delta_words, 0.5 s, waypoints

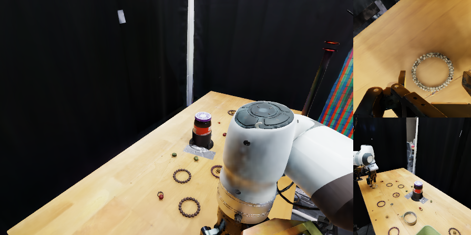R 113 457 202, 0 100 -2, -95 -1 -30, 80. Camera 484, 0 50 87, 100 1 0

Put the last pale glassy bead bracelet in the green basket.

R left 2 down 18 away 1 tipaway 1 close 1
